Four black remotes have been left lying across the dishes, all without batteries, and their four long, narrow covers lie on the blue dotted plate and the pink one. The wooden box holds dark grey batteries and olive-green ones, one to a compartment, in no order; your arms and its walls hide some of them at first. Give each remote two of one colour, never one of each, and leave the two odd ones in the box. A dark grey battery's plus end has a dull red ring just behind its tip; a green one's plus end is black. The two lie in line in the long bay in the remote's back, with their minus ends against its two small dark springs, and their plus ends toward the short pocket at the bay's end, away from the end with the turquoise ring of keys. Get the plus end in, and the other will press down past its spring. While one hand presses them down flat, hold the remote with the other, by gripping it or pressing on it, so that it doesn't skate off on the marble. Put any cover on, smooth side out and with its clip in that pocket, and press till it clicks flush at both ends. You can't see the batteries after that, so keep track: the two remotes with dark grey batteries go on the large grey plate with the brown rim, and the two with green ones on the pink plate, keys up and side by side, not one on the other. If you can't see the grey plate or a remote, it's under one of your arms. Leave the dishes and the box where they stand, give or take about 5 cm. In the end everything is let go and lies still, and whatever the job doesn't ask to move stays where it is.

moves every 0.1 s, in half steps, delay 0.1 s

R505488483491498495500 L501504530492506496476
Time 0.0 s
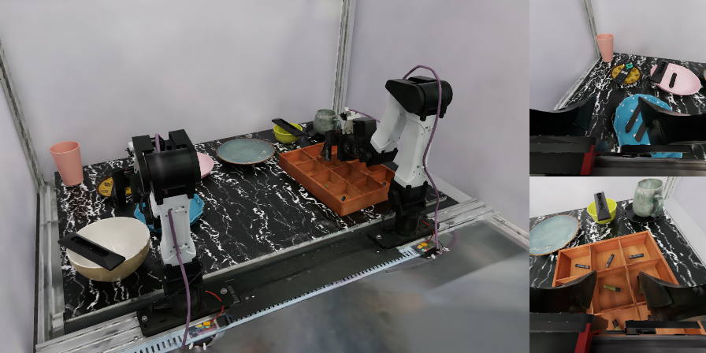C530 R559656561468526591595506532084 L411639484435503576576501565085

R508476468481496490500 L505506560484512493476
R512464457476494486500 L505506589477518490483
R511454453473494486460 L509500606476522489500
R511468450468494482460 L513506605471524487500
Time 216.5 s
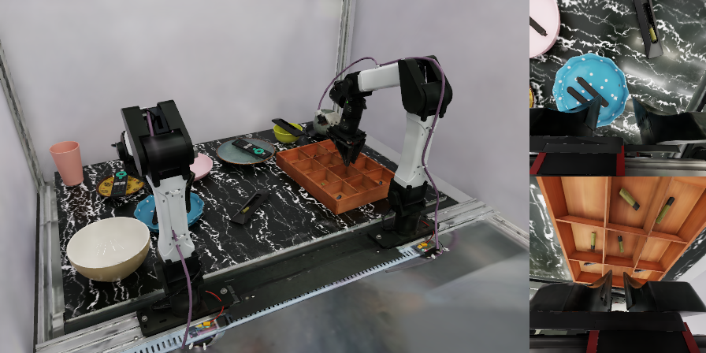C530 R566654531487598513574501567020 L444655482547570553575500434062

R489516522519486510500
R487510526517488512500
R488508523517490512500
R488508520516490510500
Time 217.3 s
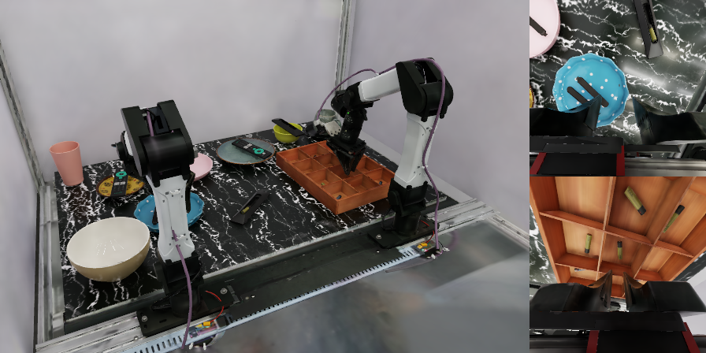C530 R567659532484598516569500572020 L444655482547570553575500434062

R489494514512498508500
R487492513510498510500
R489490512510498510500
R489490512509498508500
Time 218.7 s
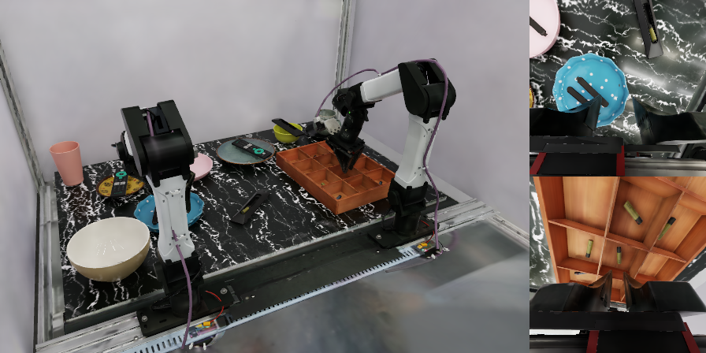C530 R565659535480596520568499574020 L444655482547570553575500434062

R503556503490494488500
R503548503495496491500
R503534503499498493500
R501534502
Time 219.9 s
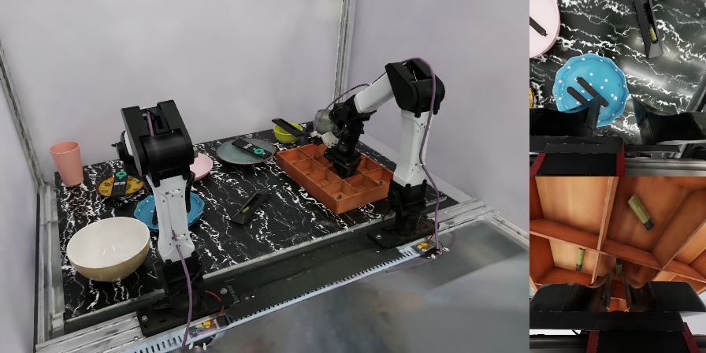C530 R565671535482597515566500575020 L444655482547570553575500434062

R505518493495500491500
R505514496497500493500
R505514496497500493500
R503514495497498493500
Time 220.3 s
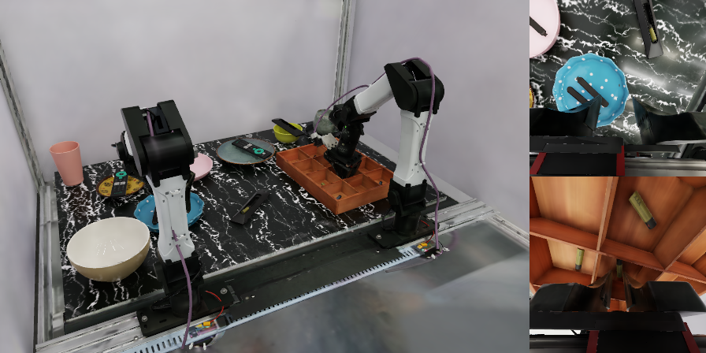C530 R565671534482597515566500575020 L444655482547570553575500434062

R503514495497498493500
R503512495495498494500
R503510495496500495500
R503508495495500497500
R503508495
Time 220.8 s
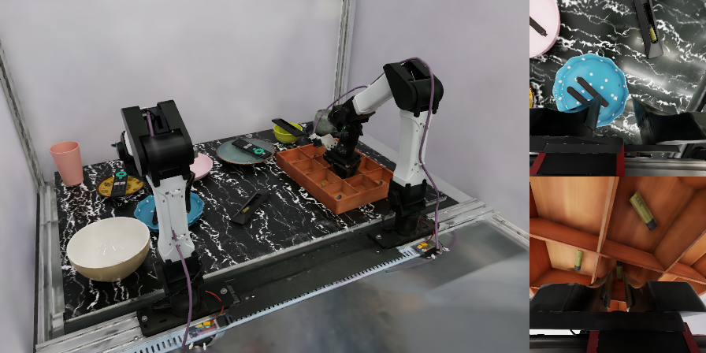C530 R565672534484597515566499575020 L444655482547570553575500434062

R503508495
R503508495
R503508495
R503508495
R503508495
R503508495
R502506496496500498500 L530496502505494496500
R500502497499500498500 L559492506509490492500
R499498498 L586490508514484491500
L564484510513486494500
R500498500500500500480 L556482519518478493500
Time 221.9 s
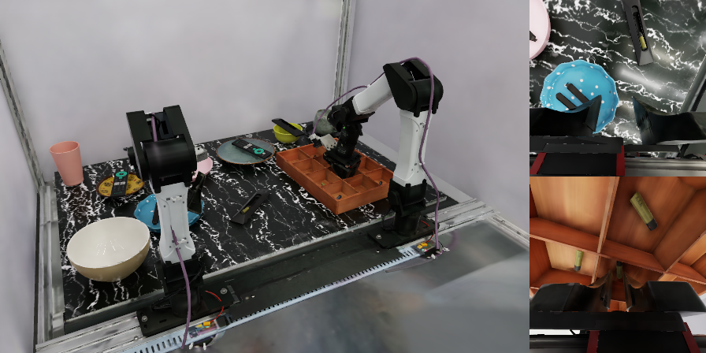C530 R565672534484598515565499576020 L456655481549567555575499434062

R500498500500500500480 L554486526518474493500
R499498498498500501488 L573496520518472491500
R499498498498500501491 L556490521516478492500
R499498498498500501491 L548484531519474492500
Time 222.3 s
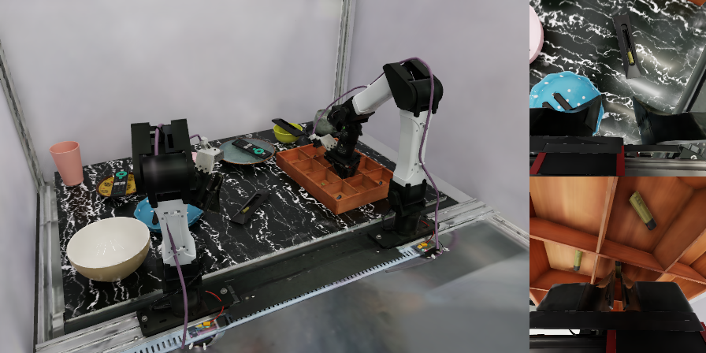C530 R565672535485598516565498576009 L468655481548562562580498440062

R499498498498500501491 L552484535522470492500
L571490530524470491500
L554486526522476492500
L532502533525470490500
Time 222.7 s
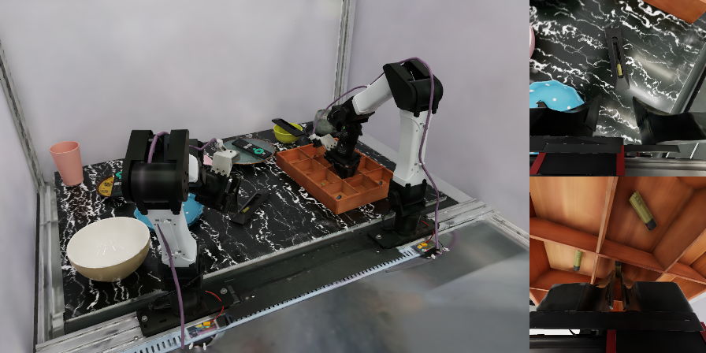C530 R565672535485598516565498576009 L479657482546558567583498445062

L520522538528466490500
L520536530525468490500
R498484501 L514540527521476491500
R497470503 L498520535525478493500
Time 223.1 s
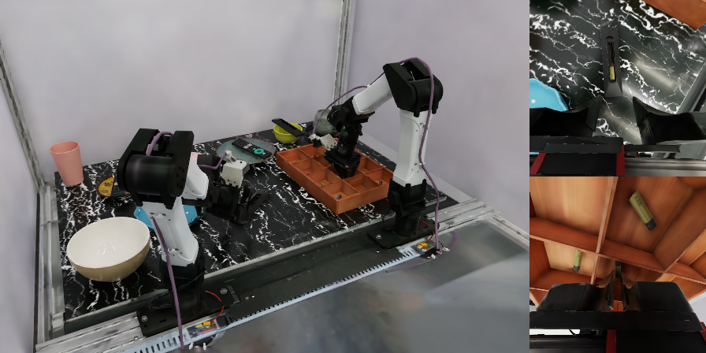C530 R566672535485598516565498576009 L483667481541557571588498452062

R497442505 L493504539528482493500
R494416512 L494500533525488495500
R496402511505500503491 L497488528522492495500
R498396504507500502491 L497488518516492497500
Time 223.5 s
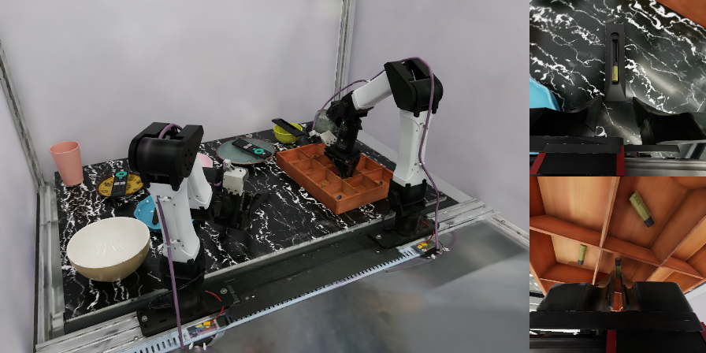C530 R565663535486598513565500576009 L482670485538551577590499456062

R489394493503510503491 L495488509512494498500
R477392485498520501491 L495488507509494498500
R475410485496522501491 L497488505509494498500
R456436471493530498491 L497490505509494498500
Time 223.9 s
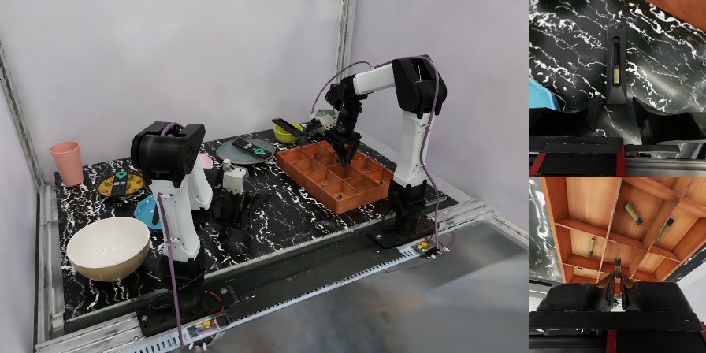C530 R562651535485598513568501573009 L482670485538550578590499457062

R443464461489538496491 L497490505509496498500
R440480461489540496491 L498490507507496499500
R431488466489544496491 L499492506
R432488470491548495491 L500496503
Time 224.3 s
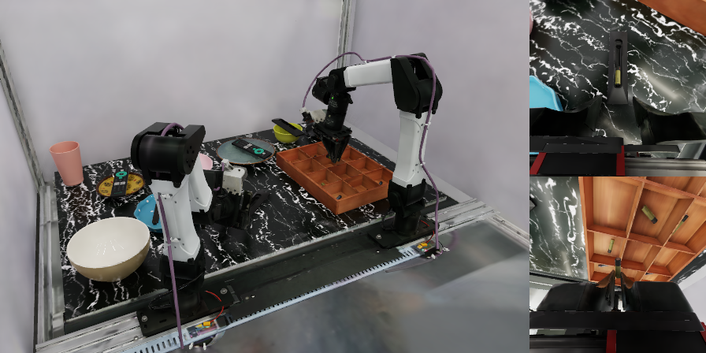C530 R552648529487599507577505564009 L482669486536547581591500459062

R434486476493546495491
R429486476493548495491
R427488474493550495491
R433488477495548497491
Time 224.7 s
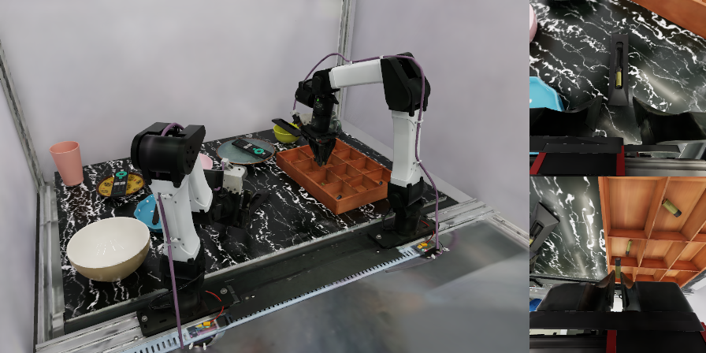C530 R540648524490599503587507549009 L482668486536546581591501459062

R427488474495548497491
R426488472492548496491
R429486476493546498491
R423488472492546496491
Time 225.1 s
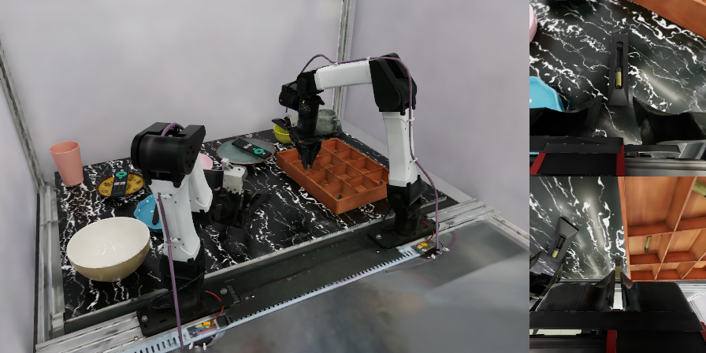C530 R528648519493600500595507532009 L482668486536546581591501459062

R422488468490548498491
R426486470490544498491
R424486466489546499491
R423486465487546497491
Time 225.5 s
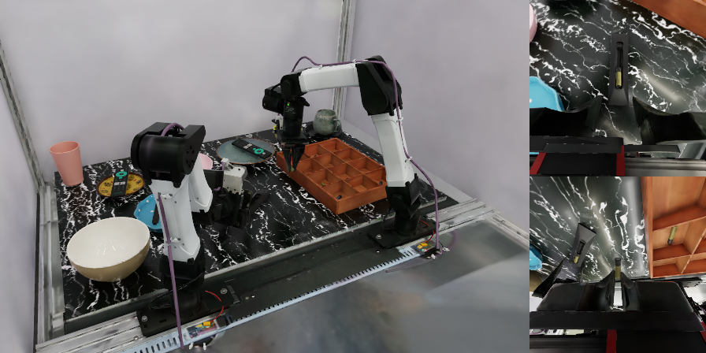C530 R517648515494600495599506514009 L482668486536546581591501459062

R428486468489544499491
R423488465489544499491
R423488462487546497491
R427486467487544497491
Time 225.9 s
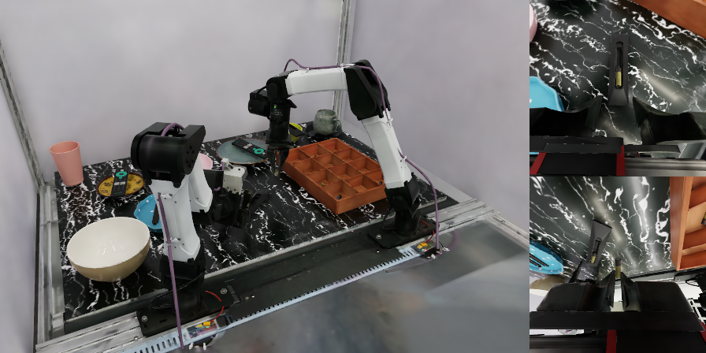C530 R505648510494599491600506496009 L482668486536546581591501459062

R424494464487544497491
R426502462486546496491
R434504466486544496491
R453524477487542497491
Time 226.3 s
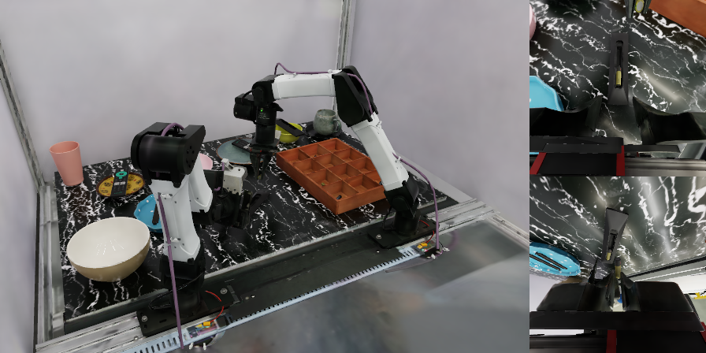C530 R493650505493599486597503478009 L482669486536547581591501459062

R473534486490538498491
R486542496492534499491
R487544500494528499491
R487532503497522503491
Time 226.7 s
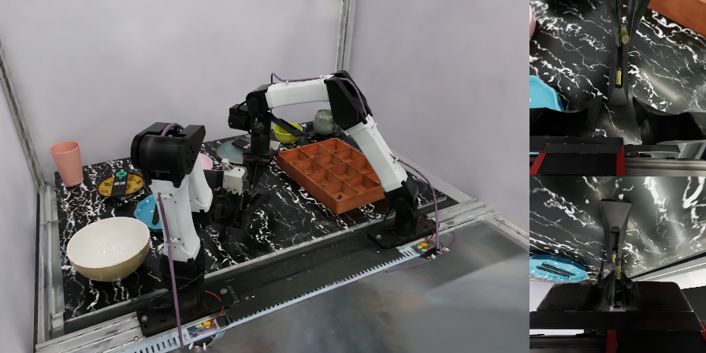C530 R491657502494598481593498463009 L482669486536547581591501459062

R485524507499516506491
R489524506501512504491
R494522505500508503491
R495520507501506502491
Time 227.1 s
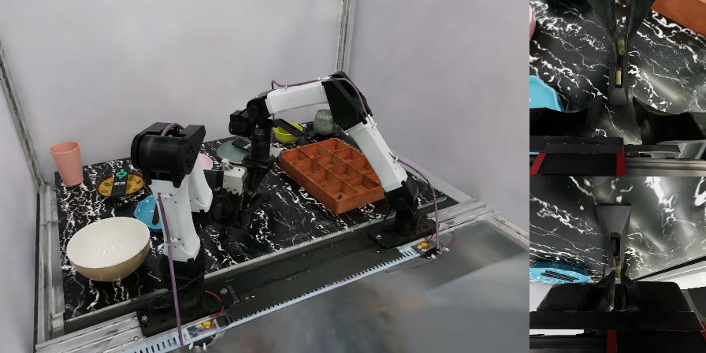C530 R490660502493598480591499459009 L482669486536547581591501459062

R497516505
R498520504
R501524504
R501522504
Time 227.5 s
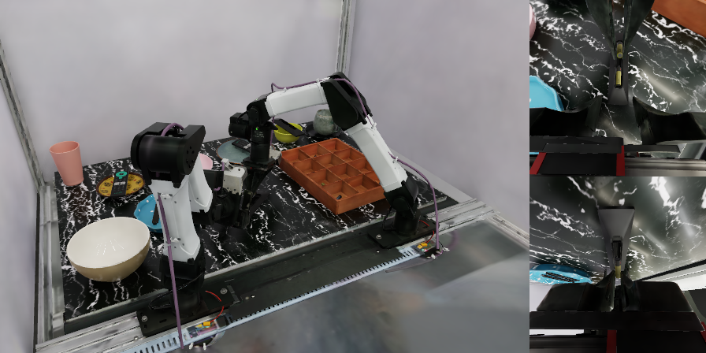C530 R490662502492598481591500459009 L482669486536547581591501459062

R501516504
R500510503
R500506503
R500506503
